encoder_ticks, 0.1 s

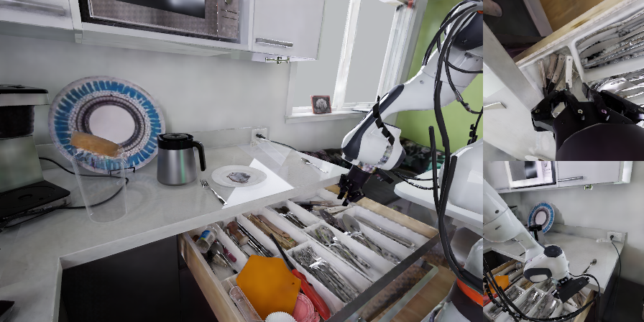R joints -59 28 26 -131 10 168 -117, 499 -279 -69, 28 9 -96, -91 36 -23, 38. Camera -35 529 382, 82 -48 -32, -49 -87 4
1382,2371,2347,553,2167,3960,719,38

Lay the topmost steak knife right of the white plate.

1360,2403,2360,582,2171,3964,692,38
